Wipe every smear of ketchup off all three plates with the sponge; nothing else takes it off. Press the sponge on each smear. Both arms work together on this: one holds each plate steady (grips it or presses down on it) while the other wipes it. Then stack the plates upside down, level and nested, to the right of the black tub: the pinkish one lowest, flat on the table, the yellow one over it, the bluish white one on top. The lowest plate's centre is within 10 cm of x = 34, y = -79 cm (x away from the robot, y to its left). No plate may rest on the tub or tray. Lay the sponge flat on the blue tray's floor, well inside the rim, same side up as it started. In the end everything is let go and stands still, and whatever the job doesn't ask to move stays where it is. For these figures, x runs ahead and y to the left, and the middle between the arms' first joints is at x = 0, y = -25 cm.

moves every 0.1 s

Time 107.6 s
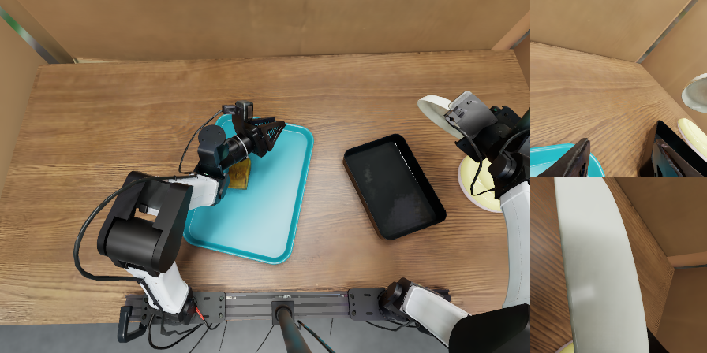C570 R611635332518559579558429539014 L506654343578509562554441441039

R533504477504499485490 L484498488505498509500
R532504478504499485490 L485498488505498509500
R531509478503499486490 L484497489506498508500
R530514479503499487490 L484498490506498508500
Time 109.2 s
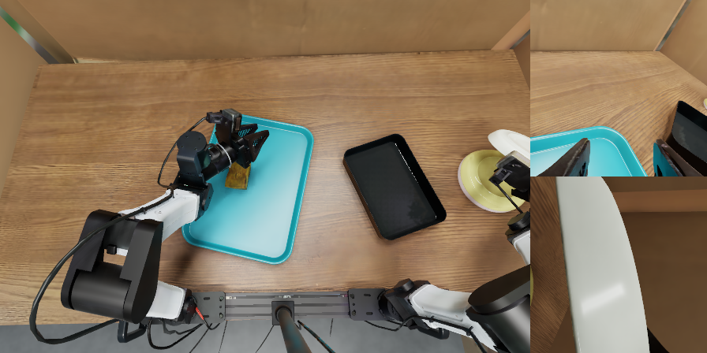C570 R652647315541526587517404521014 L496650336573517566566460436039

R504516493 L493499498503499503500
R503515493499501500490 L493498498503499503500
R504514493500501499490 L493497498503499503500
R504514493 L493496498503499503500
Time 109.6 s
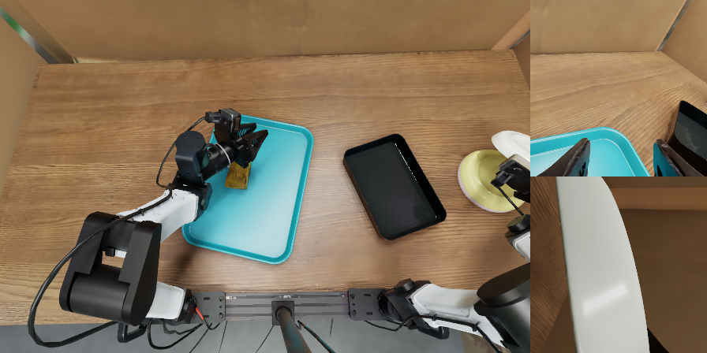C570 R655648314542523588514403519014 L496650336573517566567462436039

R504516492499501500490 L493496499503499503500
R502514493 L493497499503499503500
R499512494 L494498499503499502500
R497510495 L495498499
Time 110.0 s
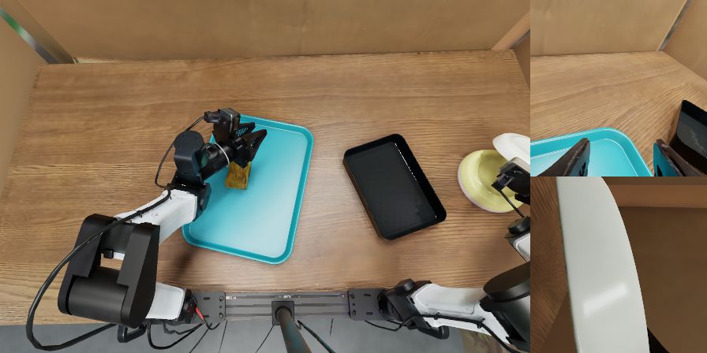C570 R656649314542523588513403519014 L495649336573517567567464436039

R497509495 L496498499
R497509495 L495498499
R498510495 L496498499
R499507496 L496499498
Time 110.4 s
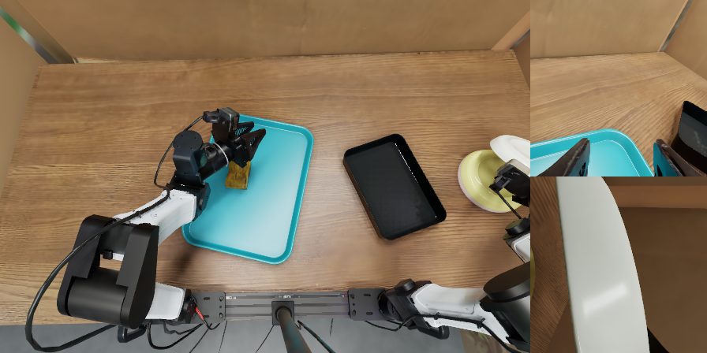C570 R656651313542524588514403520014 L494649336572516567568465435039

R500503498 L498500498
R500502499 L498502498
L499502499
hold
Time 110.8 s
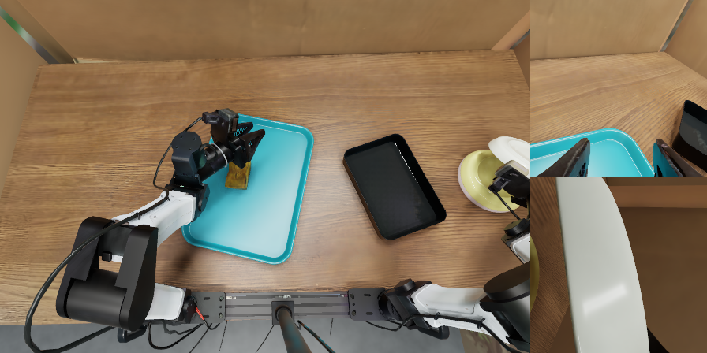C570 R655652313542524588514403520014 L494649336572516567568466435039

hold
hold
hold
hold
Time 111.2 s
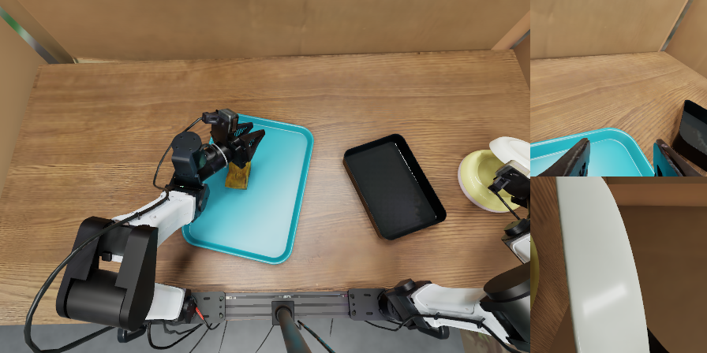C570 R656652312542525587514403520014 L494649336572516567568466435039

hold
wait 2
R500507503503500500490
R499514506505499499490
R499532509506499500490
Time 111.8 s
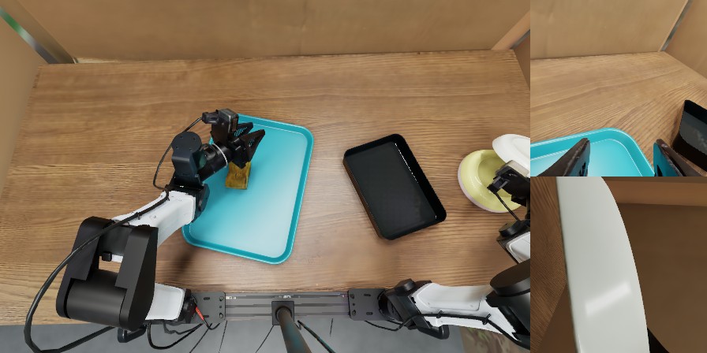C570 R657652313544517588508401515014 L494649336572516567568466435039

R498543511506499501490
R496541511504499503490
R496538508502499505490
R498528505502500503490
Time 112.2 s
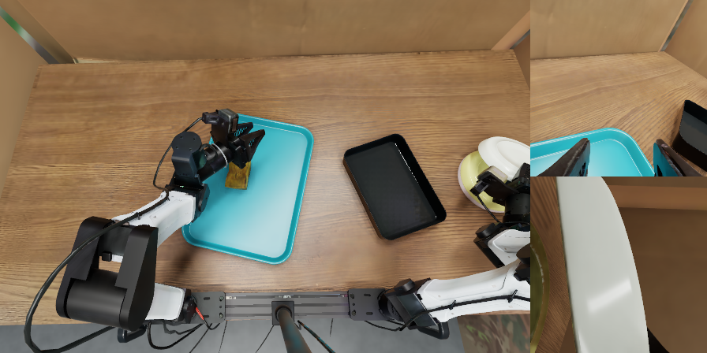C570 R656664316543511589506401510014 L494649336572516567568466435039

R499521503
R498520501501500503490
R498516499
R498515499
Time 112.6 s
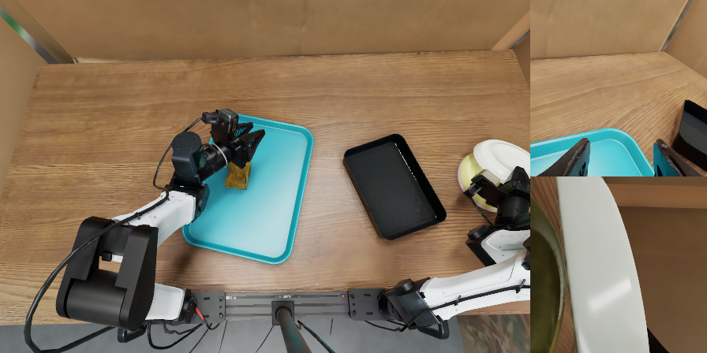C570 R656670316544510589506401509014 L494649336572516567568466435039

R498510496
R499504494
R499501493500500501490
R499500492
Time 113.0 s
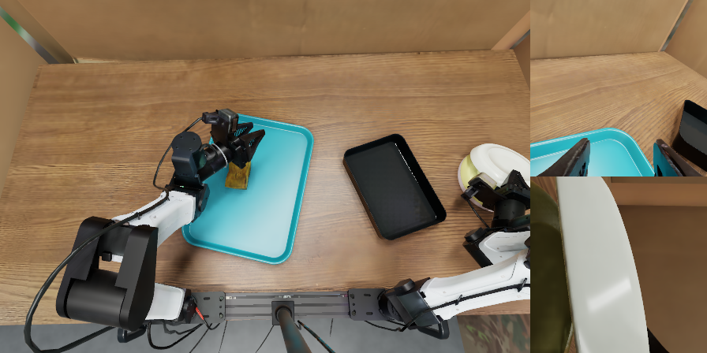C570 R656672314544512589508401509014 L494649336572516567568466435039

R497500493
R496500494
R497499497
R498500498
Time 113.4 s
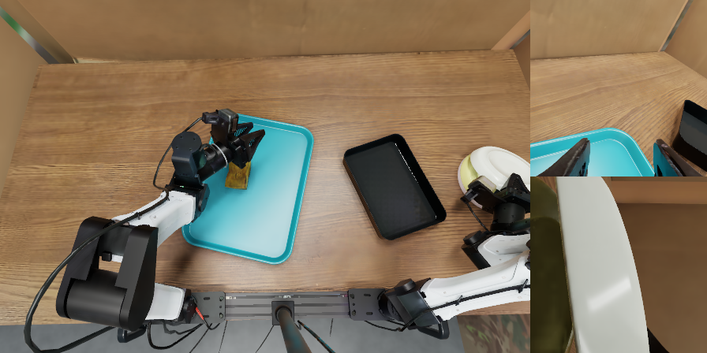C570 R655672312545511589507401509014 L494649336572516567568466435039

R498500499
R498501499
R498500500
hold
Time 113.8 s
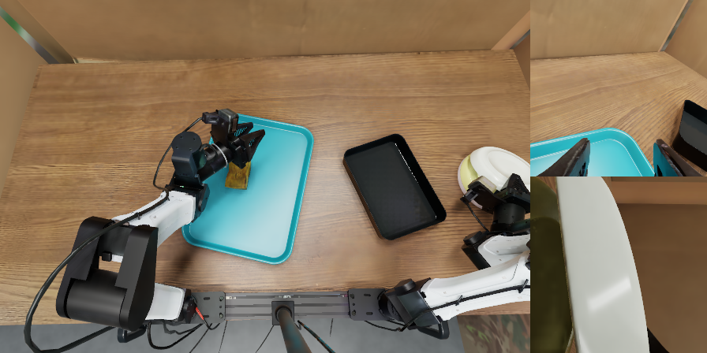C570 R655672312545511589508401509014 L494649336572516567568466435039

R497503497497499502490
R496505494494499504490
R493503486490499506529
R490504480487500507529
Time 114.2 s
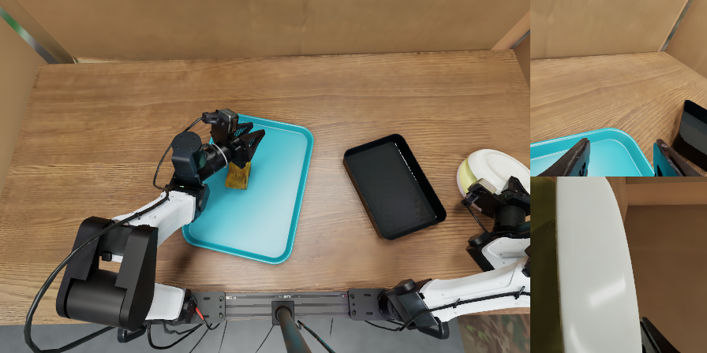C570 R653675309542523588517403518031 L494649336572516567568466435039

R485503471489500504520
R485493469493498498500
R489493478496498497500
R486494478495497498500
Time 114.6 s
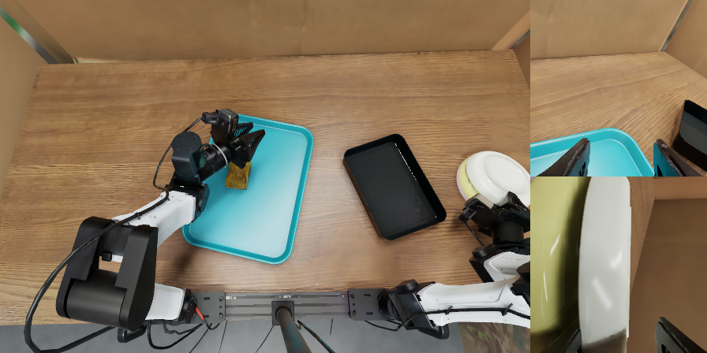C570 R649677298542534584522406526042 L494649336572516567568466435039

R482494474494497500500
R486491479496497498500
R498472488494497496500
R504460493489498498500
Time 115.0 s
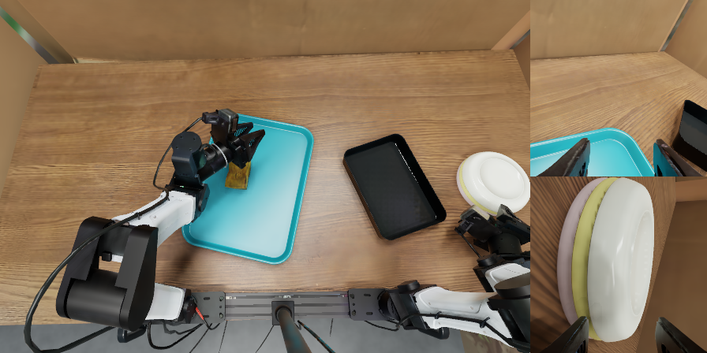C570 R643678290537546581532412536042 L494649336572516567568466435039

R511444503486498496500
R517438512485498493500
R515464515483502499540
R514486516482505504540
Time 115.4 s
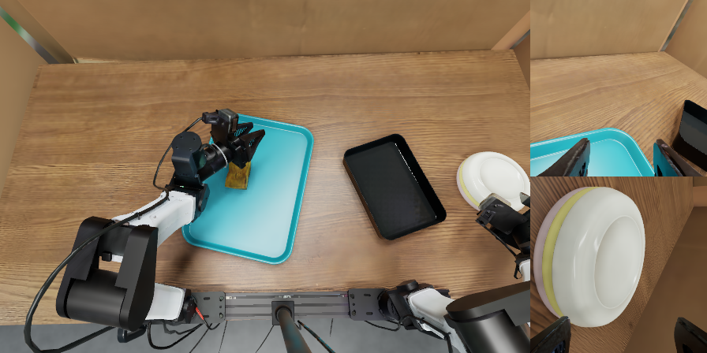C570 R644665293532561573535421551072 L494649336572516567568466435039

R516496515481508507524
R518500516480510509507
R519499516480511509500
R519497517480511508500
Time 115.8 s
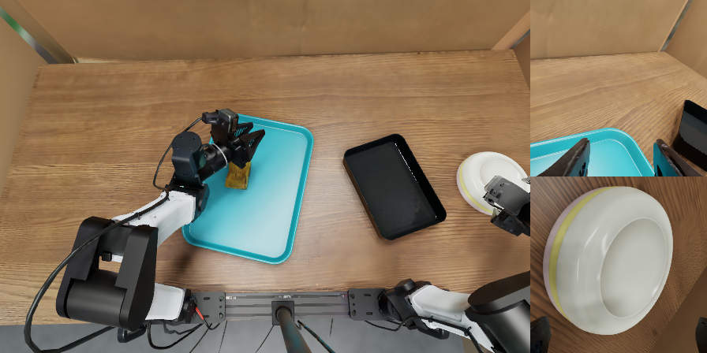C570 R646667298524580555548441565087 L494649336572516567568466435039

R518497516480511508500
R517497517481511508500
R517497517481511507500
R516497517481511507500
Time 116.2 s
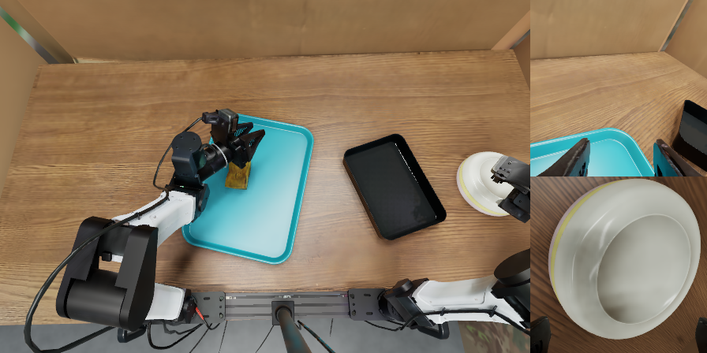C570 R648667303515593533561465572087 L494649336572516567568466435039

R513496513487508503500
R513496512489507502500
R510496510489507503500
R509498513489506504500
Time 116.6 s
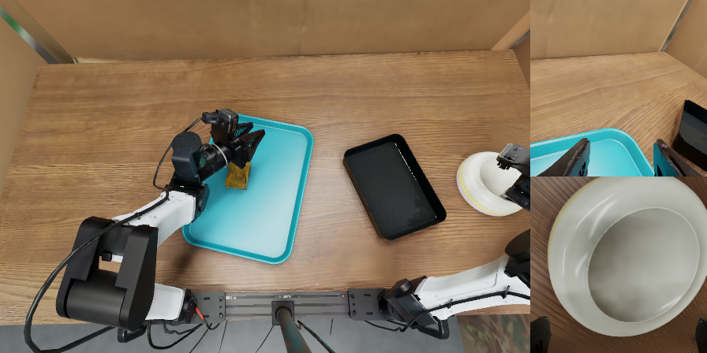C570 R651667306510598519567479571087 L494649336572516567568466435039

R507499511492504502500
R507499510492505502500
R506498509490505504500
R507499511490505505500
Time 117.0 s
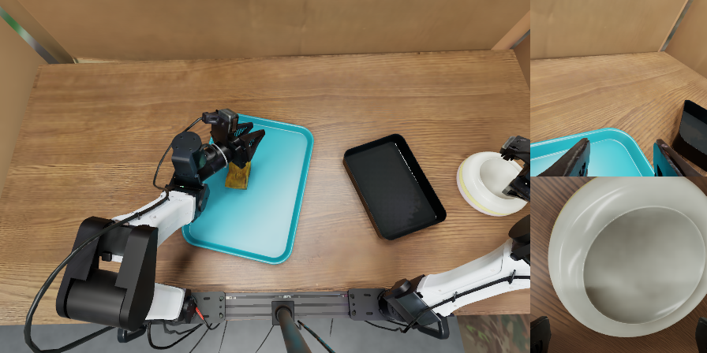C570 R652667308504600509571491570087 L494649336572516567568466435039

R507501510492505504500
R506501507493505502500
R504499505496503500500
R503498505497501499500
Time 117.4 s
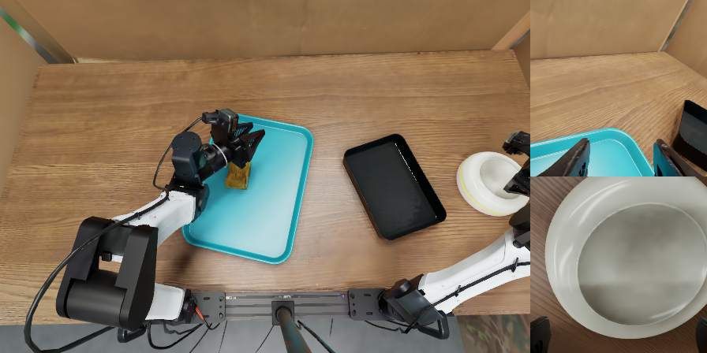C570 R654668310499600503575498566087 L494649336572516567568466435039

R501498504
R500499504
R499500503
R500500503
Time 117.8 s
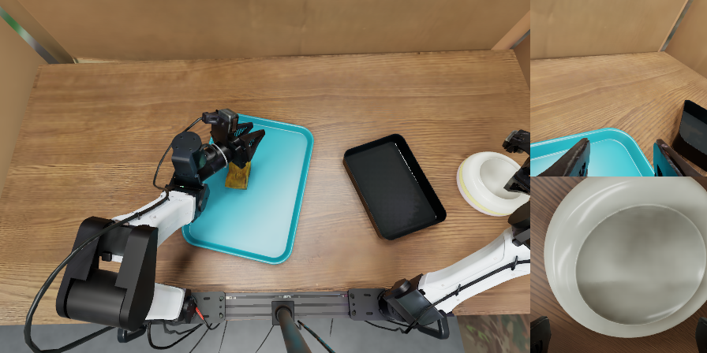C570 R654668310500600502575499567087 L494649336572516567568466435039

hold
hold
hold
hold
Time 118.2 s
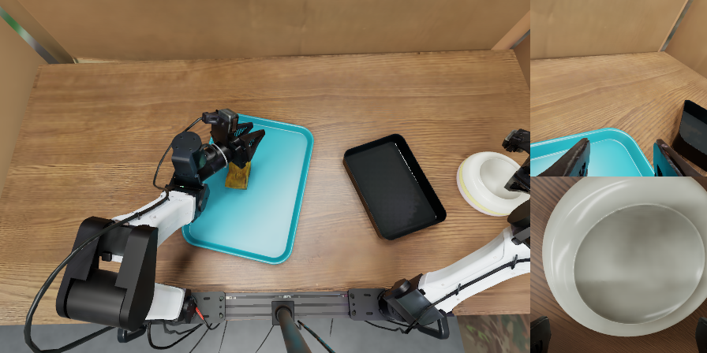C570 R654668311501600501575499567087 L494649336572516567568466435039

hold
R497510499
R495520498
R491532496
R490535495499500502500
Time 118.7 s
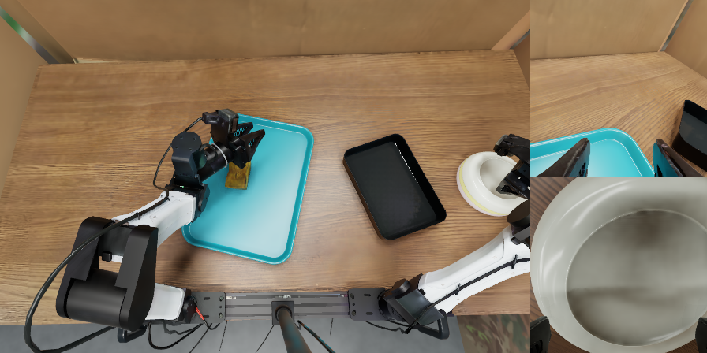C570 R654674311500600501574500567087 L494649336572516567568466435039

R492530495
R493526495499501502500
R493522494
R493522495
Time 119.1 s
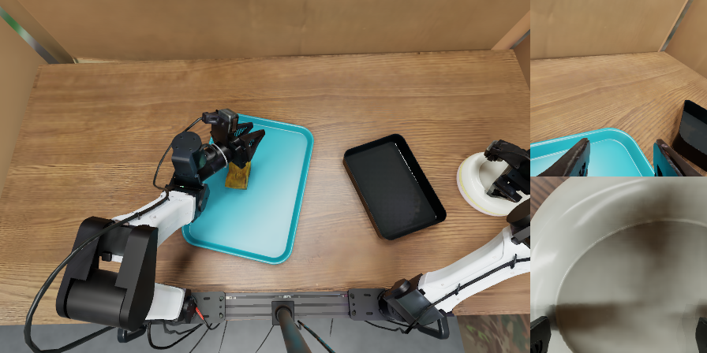C570 R653681310500600500575500567088 L494649336572516567568466435039

R493517494500500500500
R493514494500500500500
R492514494
R492514493
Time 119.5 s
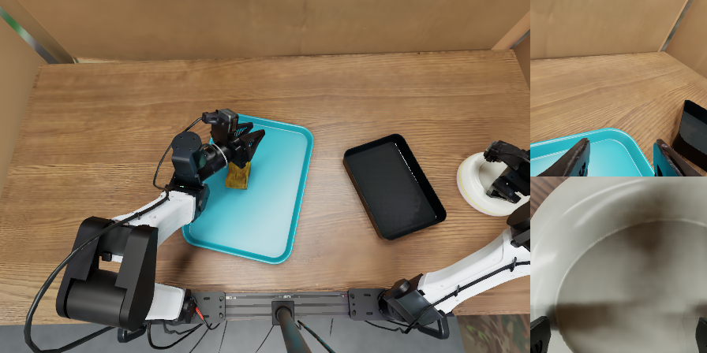C570 R653681310502600502575497567088 L494649336572516567568466435039

R494515495
R495515497498500503500
R496515497498500503500
R496515497498500503500
R496515497498500503500
R496515497498500503500
R496515497498500503500
